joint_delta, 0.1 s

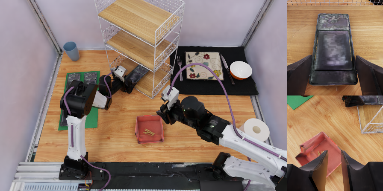R joints 51 56 40 -7 -1 0, 214 -44 208, 57 72 -40, 78 -62 0, 23. L joints -14 126 52 63 25 3, 488 109 43, 76 -63 -17, -63 -77 2, 75. Camera -162 5 971, 51 2 -86, 1 -100 -2

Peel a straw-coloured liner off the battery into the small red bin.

R500500500500500500501 L491351334533493498460
